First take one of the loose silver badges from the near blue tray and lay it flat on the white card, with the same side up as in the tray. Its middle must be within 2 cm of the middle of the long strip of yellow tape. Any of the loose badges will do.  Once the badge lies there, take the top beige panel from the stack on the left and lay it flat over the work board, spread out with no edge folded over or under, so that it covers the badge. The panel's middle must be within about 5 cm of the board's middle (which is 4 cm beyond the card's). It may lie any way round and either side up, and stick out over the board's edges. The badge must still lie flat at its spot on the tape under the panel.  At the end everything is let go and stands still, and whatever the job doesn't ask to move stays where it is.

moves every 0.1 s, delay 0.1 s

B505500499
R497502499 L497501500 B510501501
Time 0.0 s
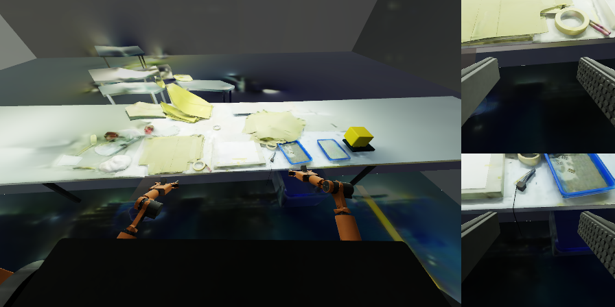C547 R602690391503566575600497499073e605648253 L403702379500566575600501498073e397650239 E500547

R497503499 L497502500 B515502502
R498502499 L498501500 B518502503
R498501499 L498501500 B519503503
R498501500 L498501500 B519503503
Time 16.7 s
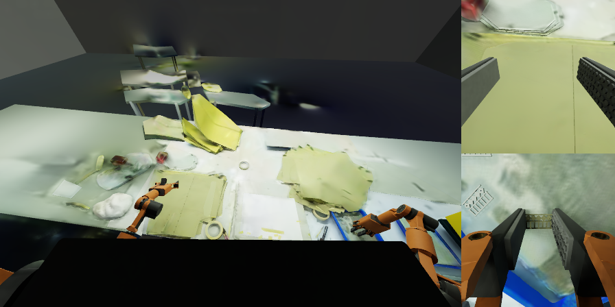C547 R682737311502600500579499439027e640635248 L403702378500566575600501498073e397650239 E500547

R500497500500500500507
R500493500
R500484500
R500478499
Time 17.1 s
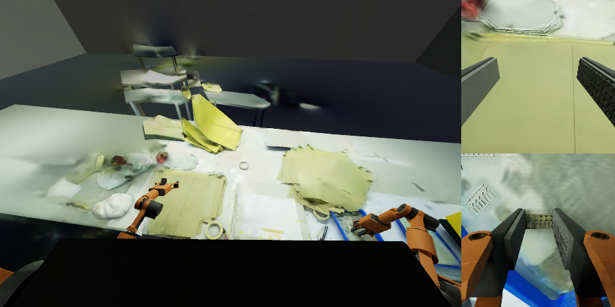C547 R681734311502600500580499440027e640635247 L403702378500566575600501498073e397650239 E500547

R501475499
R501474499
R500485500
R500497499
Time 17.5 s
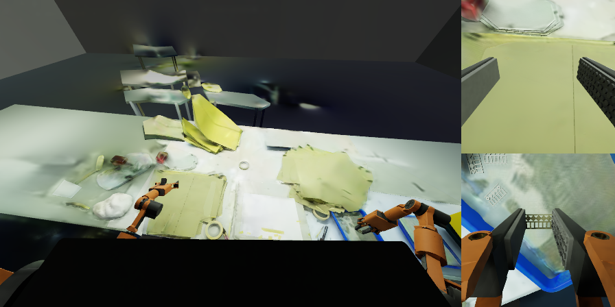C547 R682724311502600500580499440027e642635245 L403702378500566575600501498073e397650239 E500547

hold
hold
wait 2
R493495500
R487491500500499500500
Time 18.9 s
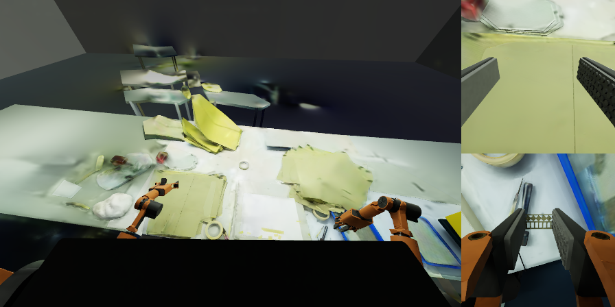C547 R639716310502600501592499460027e626643234 L403702378500566575600501498073e397650239 E500547

R435500497500486501500
R435499497500486501500
R436499497500487500500
R436500498500488500500
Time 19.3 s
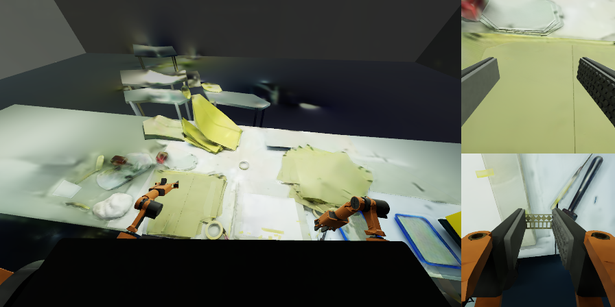C547 R611716308501600500598499480027e615647233 L403702378500566575600501498073e397650239 E500547

R436501498500490500500
R435501498500491500500
R435505498500492501500
R436509498500493501500
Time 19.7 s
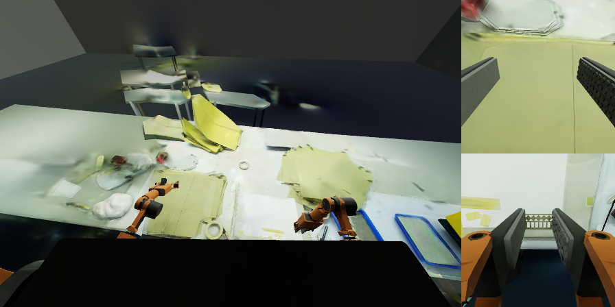C547 R584717307501600500600499493027e602650234 L403702378500566575600501498073e397650239 E500547

R443510498500494500500
R449510499501495500500
R463508499
R476505499
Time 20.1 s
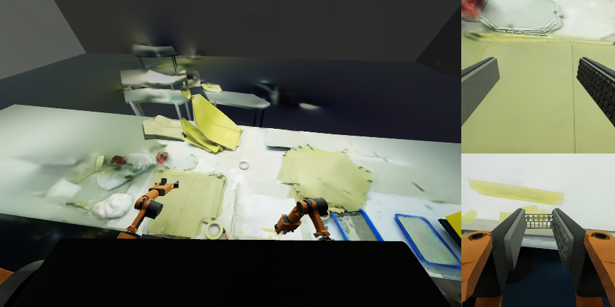C547 R563721306500600500600500500027e591651235 L403702378500566575600501498073e397650239 E500547

R490502500
R496500500
hold
hold
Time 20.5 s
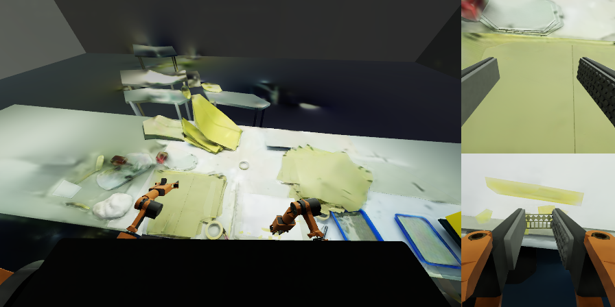C547 R561722306500600501600500500027e588651236 L403702378500566575600501498073e397650239 E500547

R499505507
R498509512
R498515515
R497521515
R498518509
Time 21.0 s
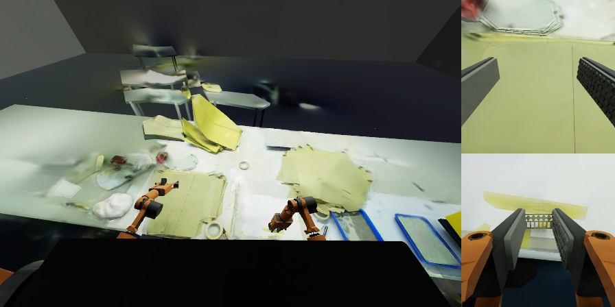C547 R560728312501600500600499499027e588651239 L403702378500566575600501498073e397650239 E500547

R499514503
R500510501
R500507500
R500503500500499500517
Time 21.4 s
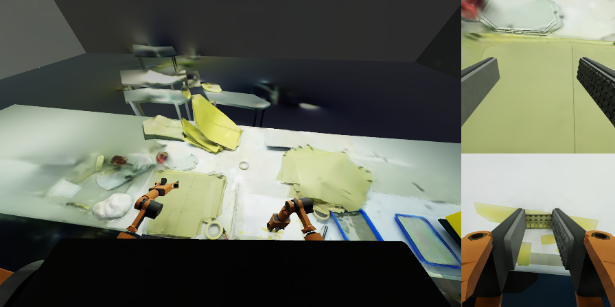C547 R560733313501600501600500499027e587651240 L403702378500566575600501498073e397650239 E500547

R500501500500499500517
R500500501500500500514
hold
hold
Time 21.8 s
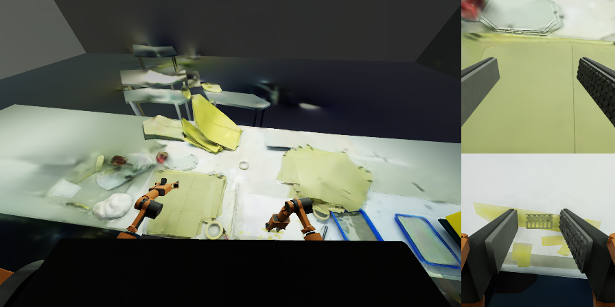C547 R560733313500600501600500500043e587651240 L403702378500566575600501498073e396650239 E500547

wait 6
R500491500 L499501497500502500500
R499481500 L498502494499504501500
R493475500500498500500 L496503487498510502500
R487472500501497501500 L496504481498514502500
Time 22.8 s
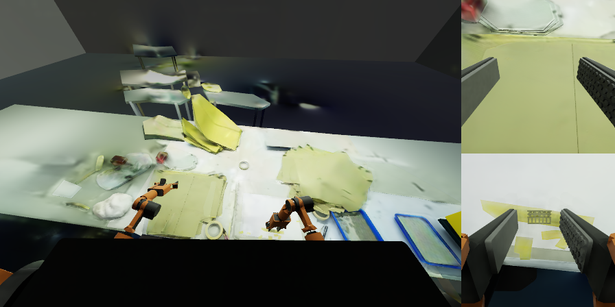C547 R559727313500600500600500501043e586650240 L403702376505567574600502491073e387648238 E500547

R466473499504489504500 L493507474497519503500
R446475497507482506500 L493509469496523504500
R435480496508479508500 L490508467496523504495
R432486495509478509500 L491508467496523504495
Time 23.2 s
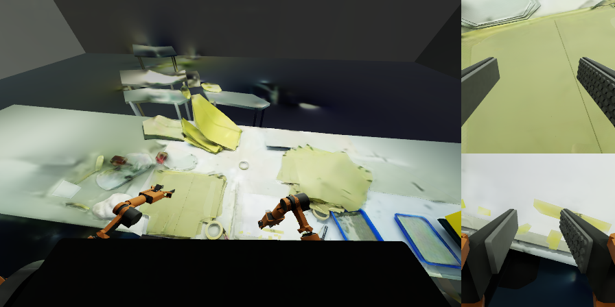C547 R539716313492599509597506524043e582650239 L400705364524571567592506460072e358636237 E500547

R431492495509478508505 L490509466496525505494
R431497495509478508505 L489509465496526505500
R430499496509478508506 L488509465496525504500
R430500495509478508500 L488507466496525504500
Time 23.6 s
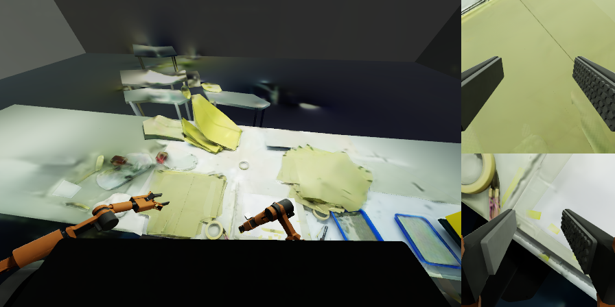C547 R510714310476596516582511556047e577650238 L398710349543576549569508428067e332611248 E500547

R430500495509478508500 L487507466495525505500
R431500495508478508500 L486505469496524505500
R430501496508478508500 L487503473496522504494
R430502497509479509505 L491506466495524503494e502509492
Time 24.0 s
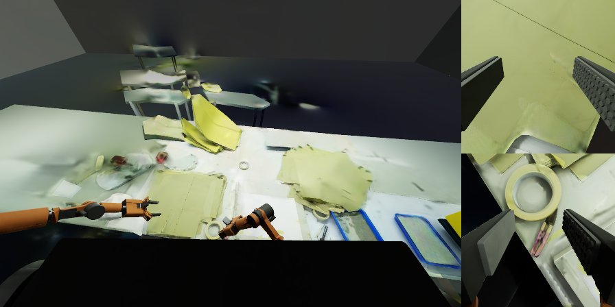C547 R481715309459589517557511581048e570649242 L393713335550582527536509407065e323591265 E500547

R430503496509479509506e485494527 L494507464494525502494e503514490
R431504496508478508505e482491533 L493509464494523503500
R437504498508480507500 L494507470496521503500
R441503497507482507500 L494505474497519503500
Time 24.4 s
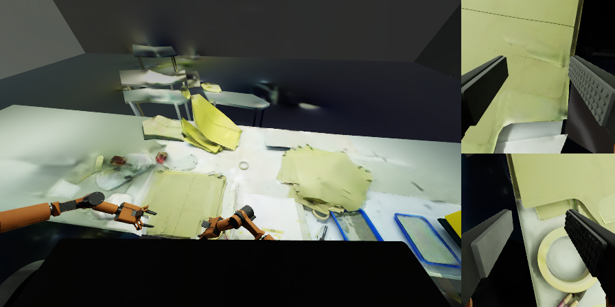C547 R452717307444582513527504596052e563645252 L390717320552586502501502400060e324594264 E500547

R457503497505487505500 L496504482498513502500
R472501500503493503500 L497503489499509502500
R487501500502497501500 L499501495499504501500e502505497
R495499500e501499506 Le501505496
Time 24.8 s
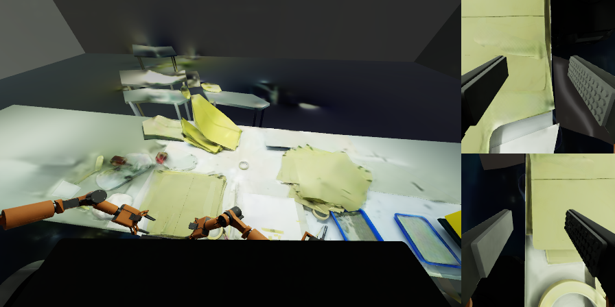C547 R439719306438578509514500599052e555641259 L388717314549587493486500401060e325595266 E500547

Re504500506
hold
hold
hold
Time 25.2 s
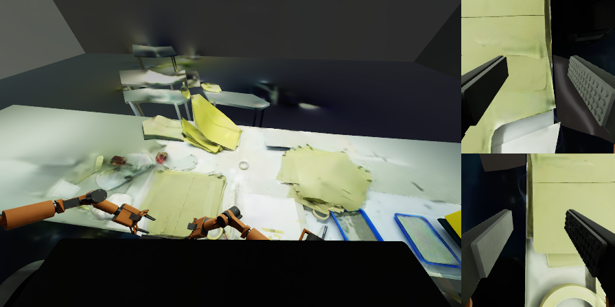C547 R439718306438578509514499599052e555641260 L388718314549587493487500401060e325596265 E500547

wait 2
R500507500500499501496 L500508498500500500494
R500514499 L501516497500500500494
R500524499499499500490 L502526496500499500485
R500530500500499500492 L503532496501499500490
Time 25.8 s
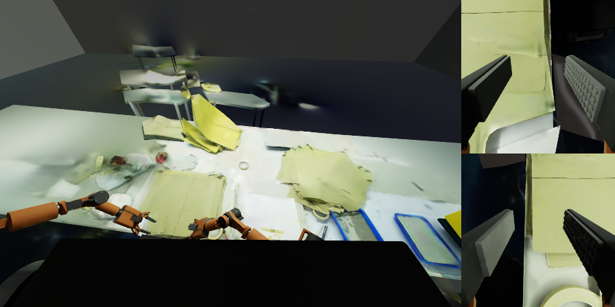C547 R439725306438578508512500599047e554640260 L389724313549587494487500401050e327600265 E500547

R499525500500500501493 L503527497500500500491
R499519499 L502521498
R499513500 L501515500
R499510500 L501510500
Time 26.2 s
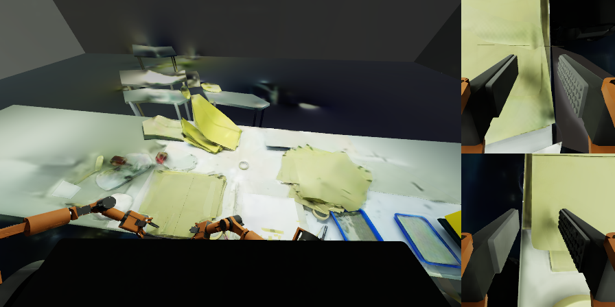C547 R439734306437577508512500599040e550638261 L389734312549587493487500401041e331607264 E500547

R499505500500500500460 L500505500500499500460e503507496
R499500500500501500460 L500501500500500500460e501504496
R500500500500500500472 L500501499500500500472
R500500500500500500491 L500501500501500500492
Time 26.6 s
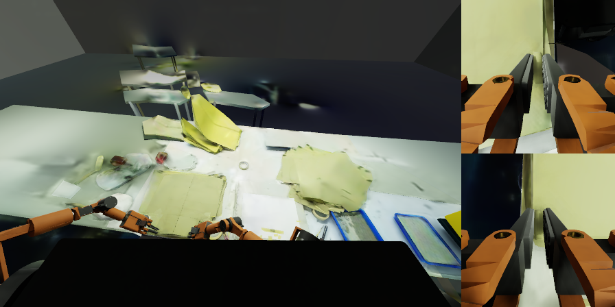C547 R439735306437577508512499599008e549638261 L389734313549587494488500401008e332609264 E500547

R499499500500500500492 L500500500501500500492
R500500500499500500492 L500500500500500500492
hold
R500491502501500500492 L501491502501501500492
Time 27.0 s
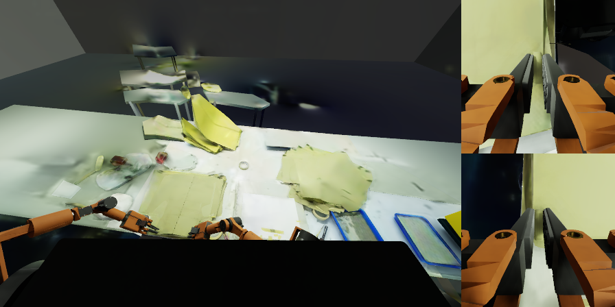C547 R439735306437577508512500599008e550638261 L389734313549587495489500401008e331608264 E500547

R500481503 L501481503502501500492
R501467515506499499492 L503466514506500499492
R502456525510500499492 L503456524509500499493
R505455537514499498492 L503454536513500498492
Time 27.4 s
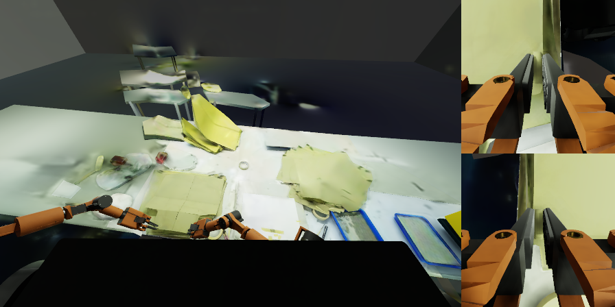C547 R439722312438577514513492599008e555640262 L390722319550587502488509401008e327601263 E500547

R507457545516499498492 L503456544516500498492
R506458549516500498492 L505458546515500499492
R506459549515500498492 L505458548515500499492e496492496
R505462549515500499492e507492525 L505462548515501498493e499500496
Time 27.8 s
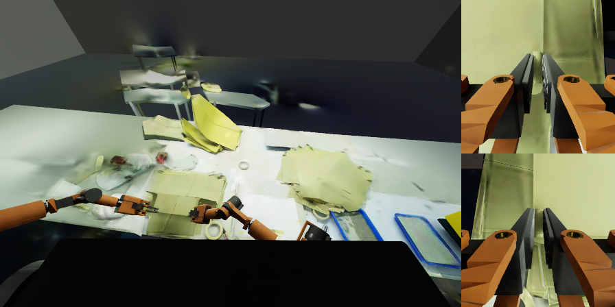C547 R442704331440574531512470594008e559639268 L392703339552583521488531406008e323594261 E500547

R505466549514500499492e506491526 L506467546513500498492
R504476538510499498492 L505476536510500499492
R503485526507500499492 L503485524507500499493
R501493512503500500492 L502494511
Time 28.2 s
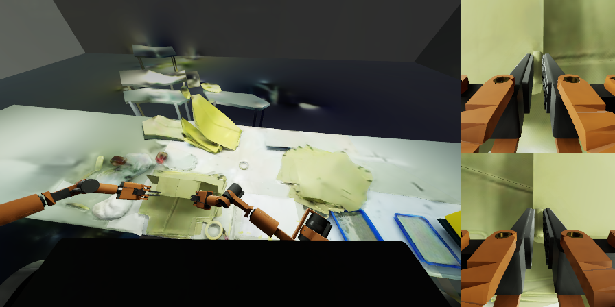C547 R444694347442569542511455589009e561637275 L394693354554577534490545412008e323594262 E500547

R500498503 L501498503
hold
hold
hold
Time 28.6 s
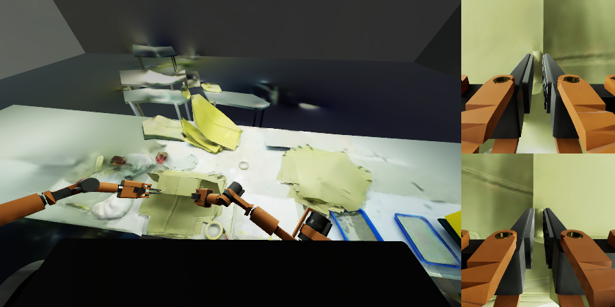C547 R444694348442569543511455588009e561636276 L394692355554577534490546412008e323594262 E500547

hold
hold
hold
hold
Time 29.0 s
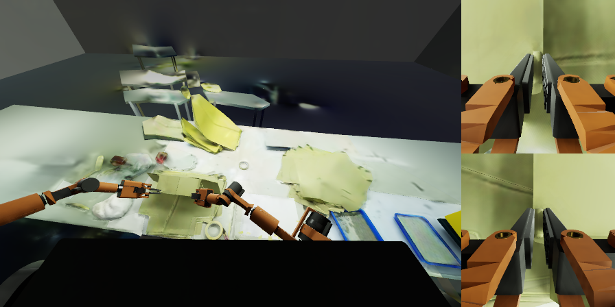C547 R444694348442569543511455588009e561636276 L394692355554577534490546412008e323594262 E500547

hold
hold
hold
R500497509503500499492 L500497508502500500493
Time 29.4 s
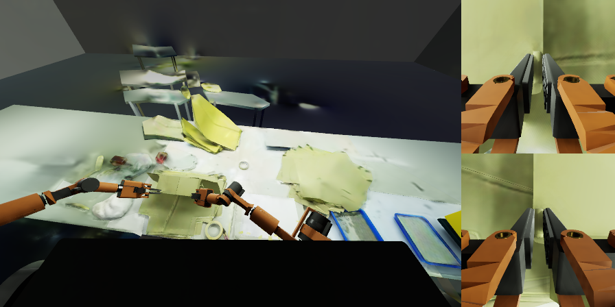C547 R444694348442569543511455588009e561636277 L394692355554577534490546412008e324595262 E500547

R501493518505500499492 L501494517504501500493
R503484534509500499492 L504486534508501499492
R504478547512500498492 L506479548511500499492
R508471554512500499492 L509472554512500499492
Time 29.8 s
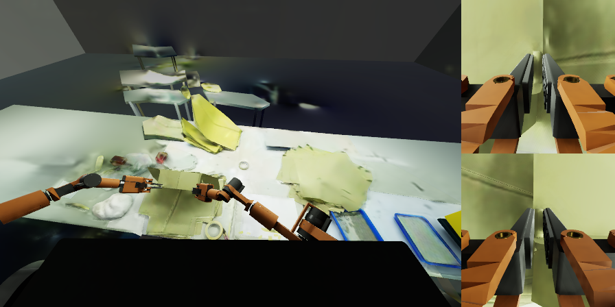C547 R445688361443565551510444582009e561633282 L395687368555573542490555417008e326598266 E500547

R510466557511500499492 L512468556511500499492
R514465553509500499492 L516466552509500499492e518514522
R516464548508500499492 L518466547508500499493e519512523
R531469535506500500492 L532468534506500499493
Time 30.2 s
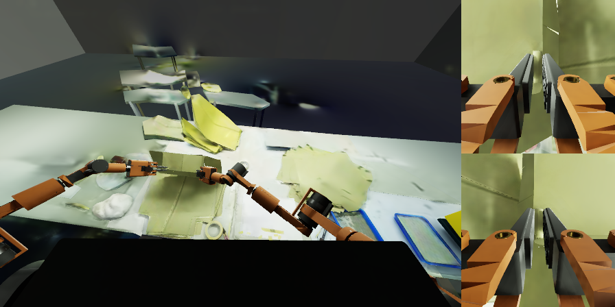C547 R451674383444558559508433574009e565627292 L401673390555565552491566426008e333602274 E500547

R543472523503500500492 L545472522504501499493
R555481515502500499492 L557479515503501500493
R564488513 L563487512
R568496511 L567494509
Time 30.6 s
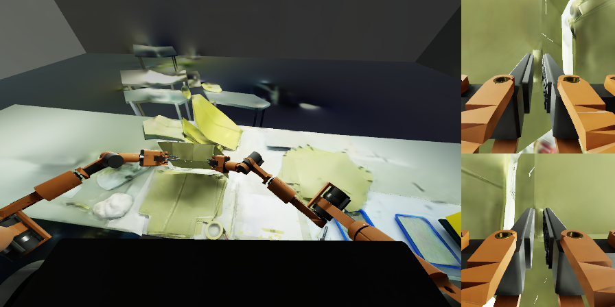C547 R473665391444556561508430571009e582628296 L423664397555563554492569428008e342607283 E500547

R568500510e554509492 L568499508
R568502508e553508488 L568501507
R568503506 L569501505
R569503505 L569501503
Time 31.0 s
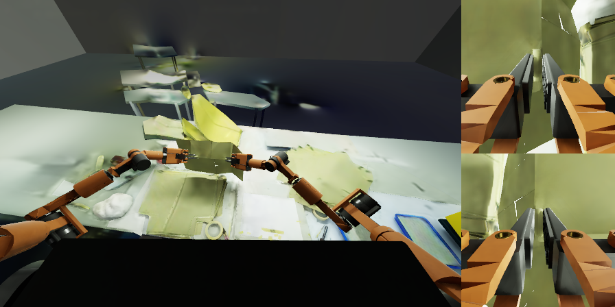C547 R501666393444556561508430571009e604630292 L450665400555563554491569428008e360617291 E500547

R569503504 L569501502
R568503503 L569501502
R568503503 L569501501
R568503503500502501492 L569502501501501499492
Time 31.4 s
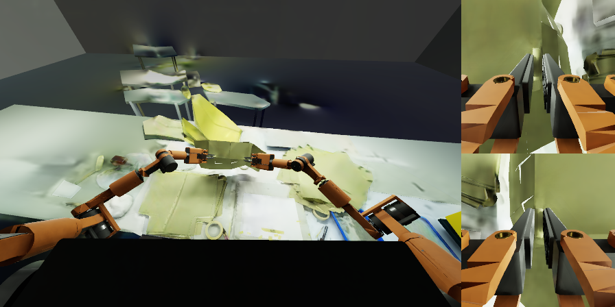C547 R529666394444556561507430571009e625628286 L478666401555563555491569428008e383625297 E500547

R568504502 L569503501
R568506499 L569503498
R568505498 L569503496
R567507493 L568505491
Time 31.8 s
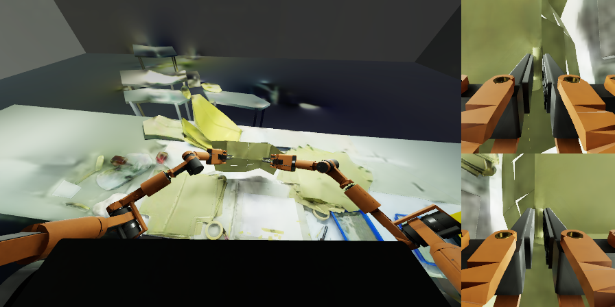C547 R557668394445556562508430571009e642625277 L506668401556562555492570429008e407627298 E500547

R566509489 L567506487
R562514483 L564512480
R559518478 L560515476e544498491
R545519468 L546518466499502500492e528504485
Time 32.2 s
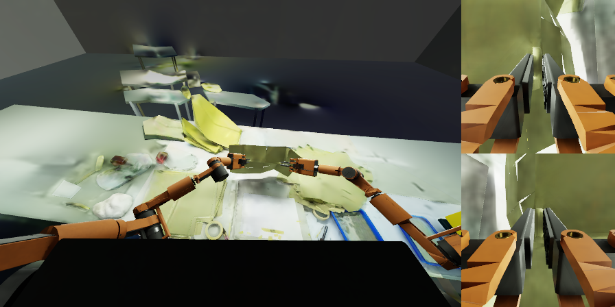C547 R583674387445556562507429570009e654622263 L532673393556562555492570429008e426629294 E500547

R531521460498501501492 L532519460
R515524448496500501492e512502454 L516523448498500501492
R505524441496501501492e511500451 L505524439497500500492
R498526438495501501492 L497528436495501501492
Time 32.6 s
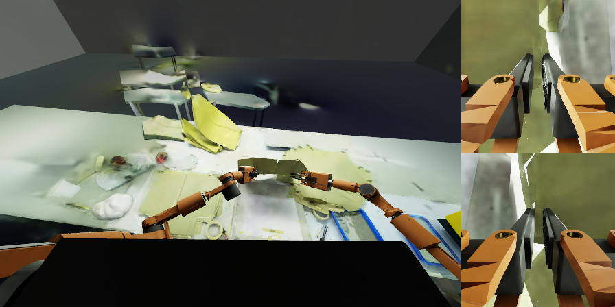C547 R590682366444557560508431572008e660621246 L540682373556564553491568427008e432635283 E500547

R495527438493500501492 L493529437494500501492
R493529439491500501492 L492530439491500501492
R493531440489501502492 L492533439489500501492
R493530439488501502492 L492530439488500501492
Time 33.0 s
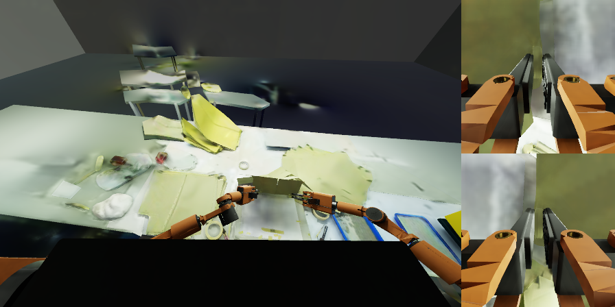C547 R587695341444563553509441580008e664618231 L536694348555571545490559420008e428644267 E500547

R492527437487500502492 L492527437487500502493e499512460
R493525437486500501492e503493475 L492525436486500502492e502510459
R493524437485500501492e501494477 L493525435485500501492
R492526440484500502492 L493527439485501502492
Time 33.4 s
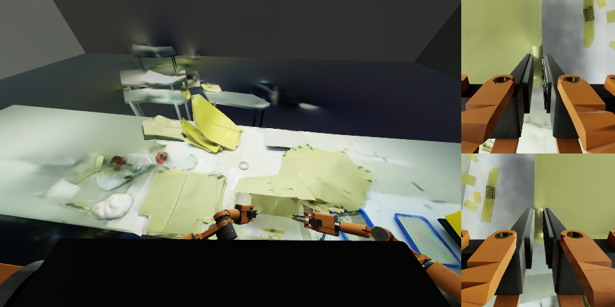C547 R584705314442571540511458590008e666615221 L533705322553580530489541409008e427648253 E500547

R493529445484500502492 L493529444484501502492
R494531455484500502492 L495531454484500502493e505501483
R495532463483500502492 L496532462483500502493e508499491
R496529475484500502492 L498529474484500501492
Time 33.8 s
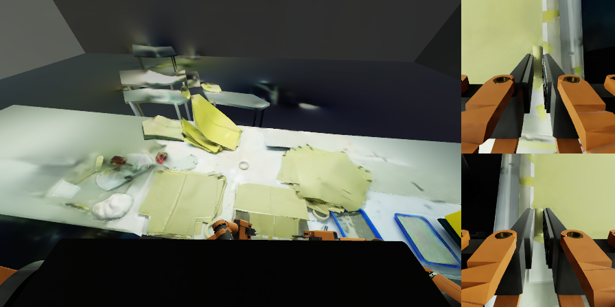C547 R582718294440577521511482598008e664617219 L530718302550586509488518402008e427649247 E500547

R497526485486500502492 L498526484486500501492
R497521494490501502492 L499522492490500501492
R498518498494501501492 L501517498494499501493
R499513500496501501492 L501513500497500501493
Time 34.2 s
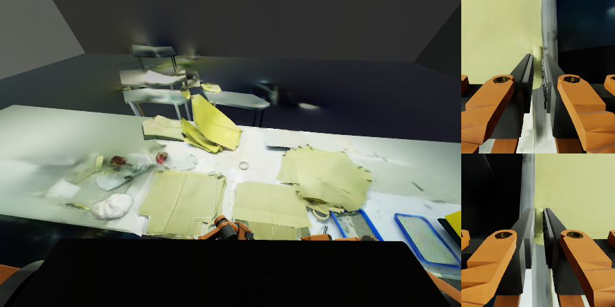C547 R581728290439578510512497599008e661622223 L530728298549587496488503401008e430648251 E500547

R499509500 L500510500498500500492e497499512
R499505501 L500505500e495500509
hold
hold
